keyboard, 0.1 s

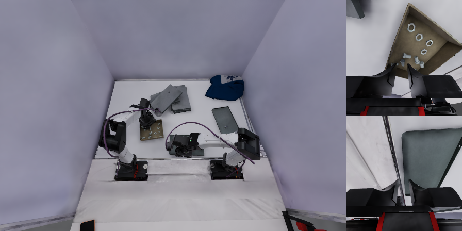R 83 920 241, -23 97 1, 6 1 100, 32. L -193 925 442, 20 97 14, 60 -1 -80, 34. Camera 969, 0 87 50, 100 0 0

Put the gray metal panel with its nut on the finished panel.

R> f5 l1 L> f6 s1 x1
